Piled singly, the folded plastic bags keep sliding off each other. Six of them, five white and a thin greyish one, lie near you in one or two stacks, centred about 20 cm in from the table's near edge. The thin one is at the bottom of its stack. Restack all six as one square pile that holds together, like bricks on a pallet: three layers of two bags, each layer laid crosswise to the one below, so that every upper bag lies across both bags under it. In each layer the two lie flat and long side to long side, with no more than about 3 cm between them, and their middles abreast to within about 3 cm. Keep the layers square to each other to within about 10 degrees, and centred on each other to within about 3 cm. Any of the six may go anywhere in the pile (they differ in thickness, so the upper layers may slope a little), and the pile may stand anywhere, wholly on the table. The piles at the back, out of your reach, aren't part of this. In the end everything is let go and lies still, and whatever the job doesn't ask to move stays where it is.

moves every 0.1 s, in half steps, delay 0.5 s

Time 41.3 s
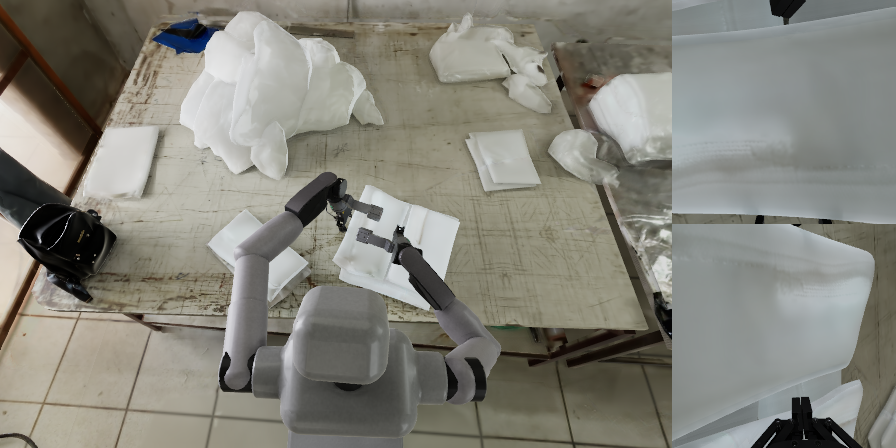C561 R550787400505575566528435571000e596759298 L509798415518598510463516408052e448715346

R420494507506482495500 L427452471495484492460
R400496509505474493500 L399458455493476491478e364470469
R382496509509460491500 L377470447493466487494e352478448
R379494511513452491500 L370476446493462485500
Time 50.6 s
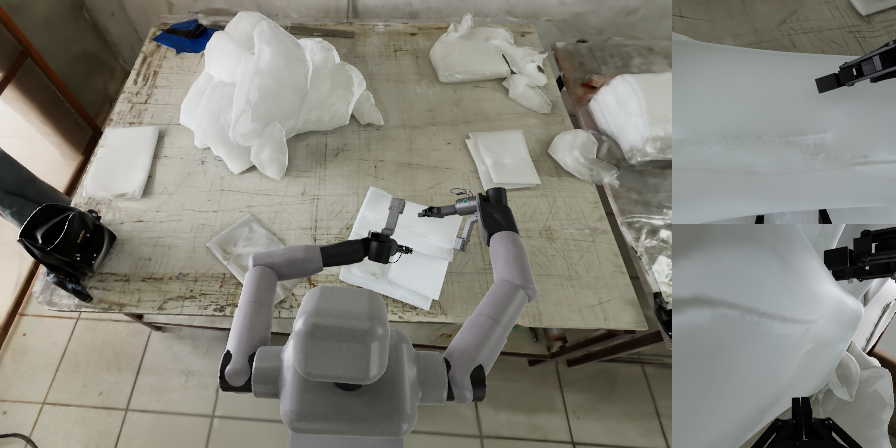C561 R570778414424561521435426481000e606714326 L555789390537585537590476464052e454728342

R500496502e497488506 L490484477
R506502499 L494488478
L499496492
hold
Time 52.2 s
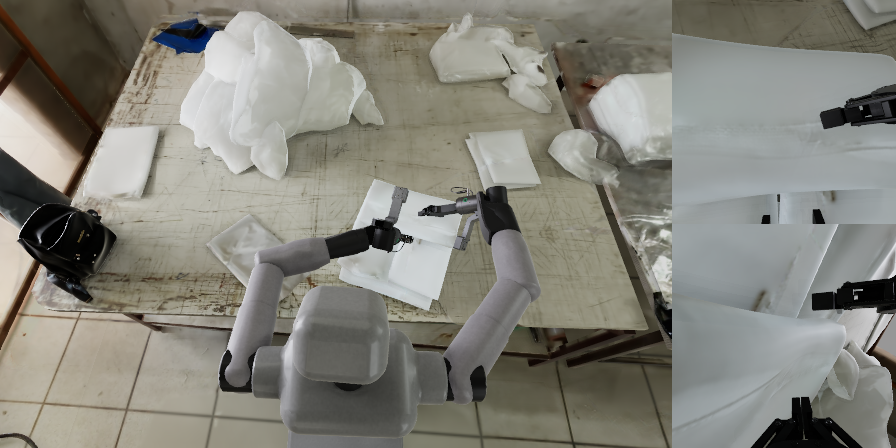C561 R568777413424562521435427481000e607712325 L554784395537585538590477464022e453725343

R429500489490508501500e504492498 L354490512498508502500
R429502489488508499500 L354492508498510502500
R421498491488510501500 L352494504498510504500
R403498491486514501500 L351496498499510506500
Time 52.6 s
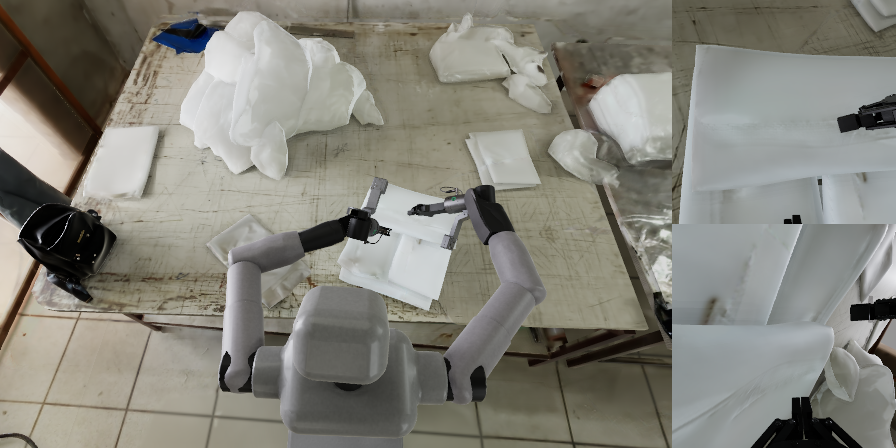C561 R556775413425562523434426488000e609712324 L531778399537586535589478460000e435722341

R390500488482518502500 L351498494497510506500
R378500483478522502500 L352498486496510504500
R372500484476524502500 L352500482496510504500
R366500482474524504500e455524530 L359502475496510504500
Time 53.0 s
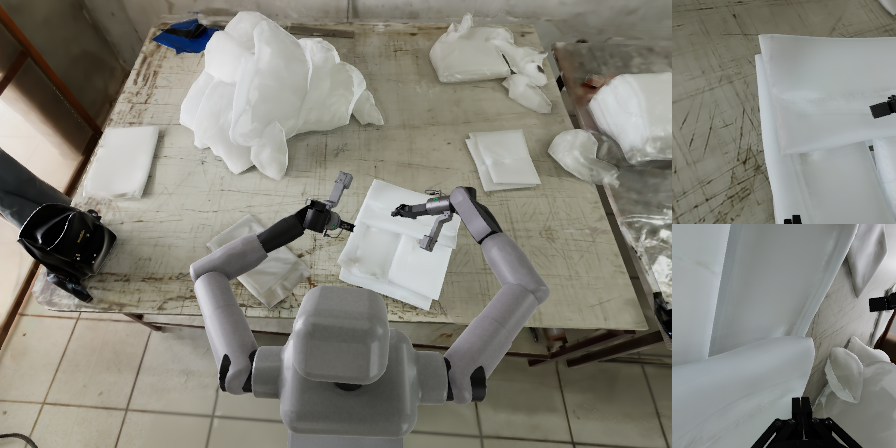C561 R542775412426563524435424500000e609712323 L502776400538587530586479453000e413721332

R366500482474524504500e445534531 L365500471496508504500
R364502481472524507500 L366502464496508504500
R362504483474524504500 L364504459497510506500
R366512484476524504500 L363510455496508504500
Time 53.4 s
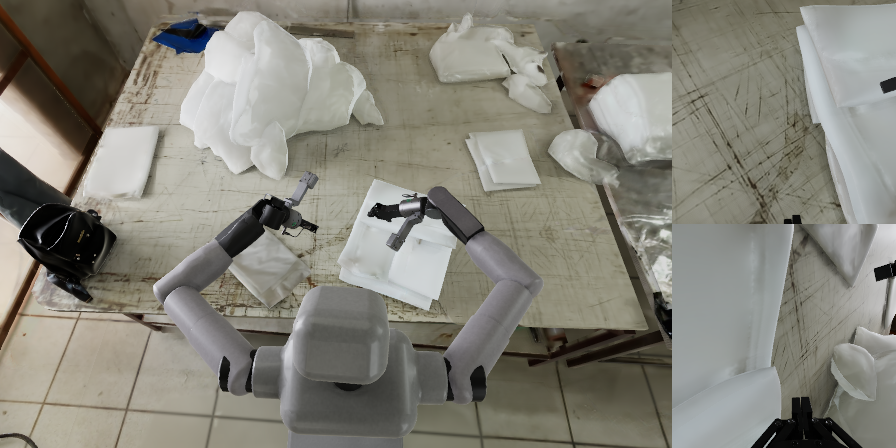C561 R522775412429565528438424521000e606712326 L476776398537589526582481446000e398718321

R366518484476524504500e404542529 L361514453496506504500
R372534484476522504500e395550520 L359528449496506504500
R370544482476520506500 L364538446496506504500
R386568483480518504500 L376564441496502504500
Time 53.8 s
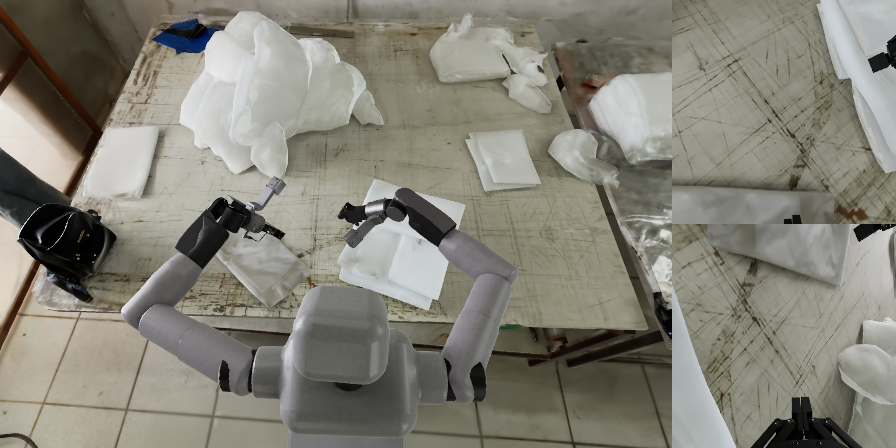C561 R493775410434569530449430550000e592718333 L446776390537591521577483439000e386711305

R398582485484516501500 L388580440496502502500
R430596486486512501500 L416600442494502503500
R453598488490508501500 L439608447
R479582492492506501500 L470592459496502500500
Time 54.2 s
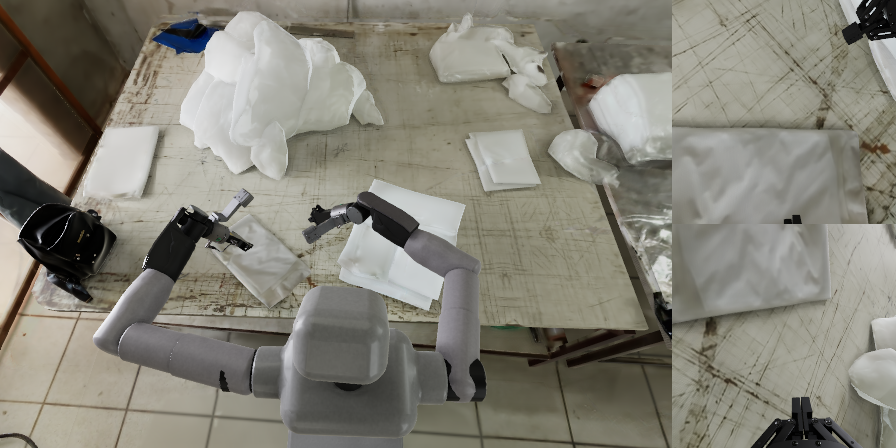C561 R468781408438572530461439569000e573724338 L419781380536592517573484434000e381705291

R489560493 L483570467
R498532496 L497536486
R500514496 L499516492
hold
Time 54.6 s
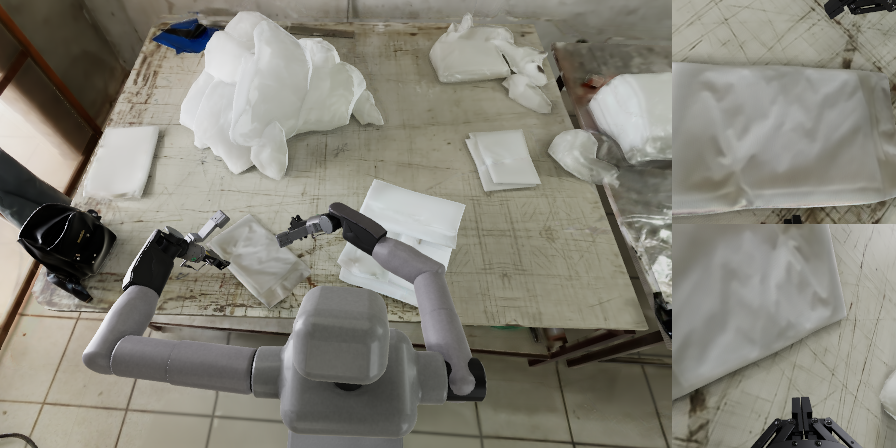C561 R453798407439574529469444577000e555731337 L402798371535592516572485432000e380705285

hold
hold
hold
hold
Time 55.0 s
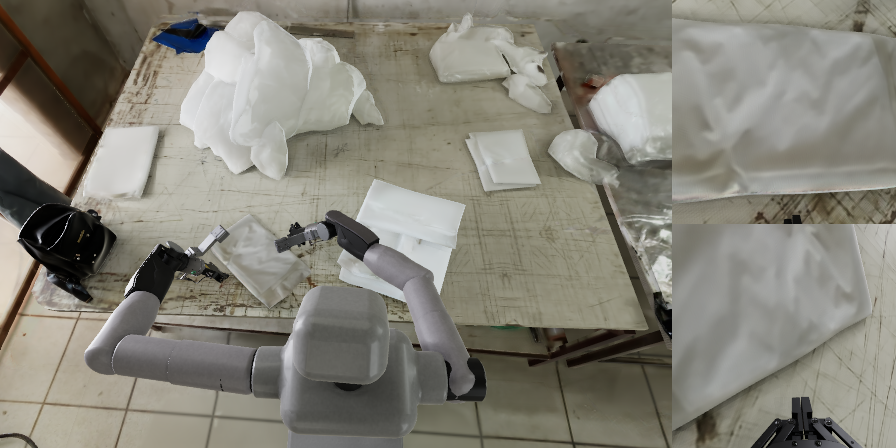C561 R452805407439574529470446578000e549734335 L400807367535593515571484432000e380706286

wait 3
R498516496 L502516500
R495534492 L506534501
R488534481 L515534509
R481524474 L522524518
R477512474 L522510522
R480504478 L518502518
R489482487 L511482511
R491464487 L511462509
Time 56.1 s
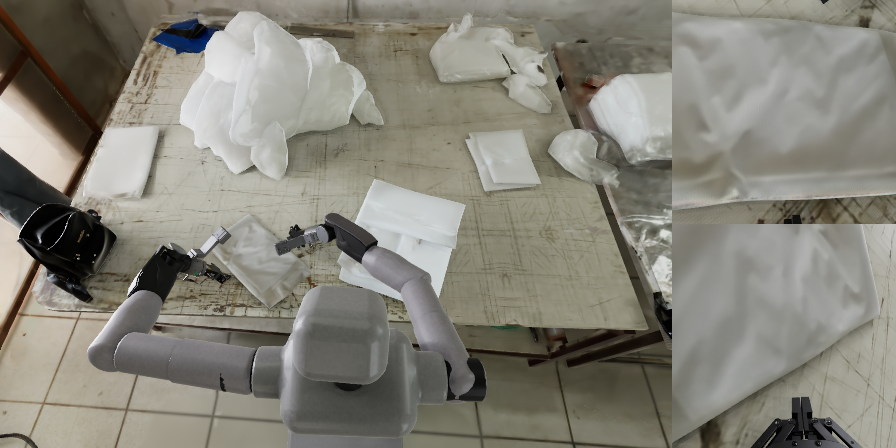C561 R451810405439574529470445578000e548736334 L401812368535593515572484432000e380708288

R501430490 L525426508502500500500
R511404491 L537402507
R541396492500492502500 L572396501506498497500
R565402488500488502500 L600402493506496495500
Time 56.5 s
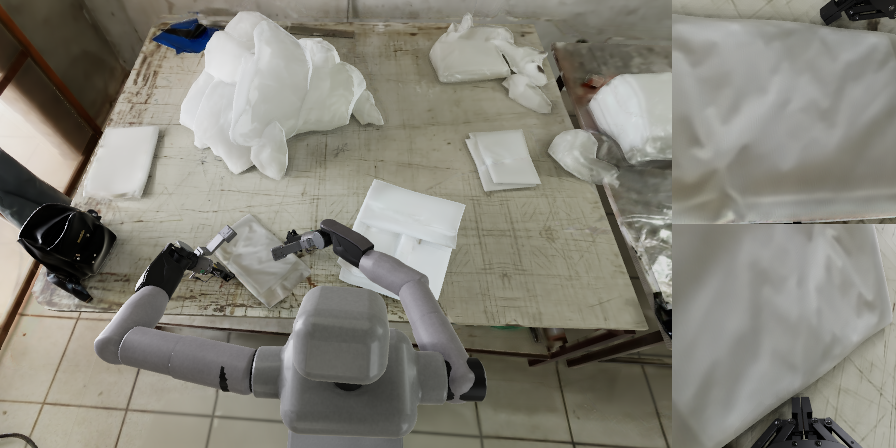C561 R449811402441575529470446579000e549736334 L403813370534593513572484433000e381708290

R589426488500488504500 L629424484504496496500
R597448485500488504500e605496486 L633444484504496498500
R595472481500488502500e592504477 L633466480504498496500
R585484480498490502500 L621478481504498496500
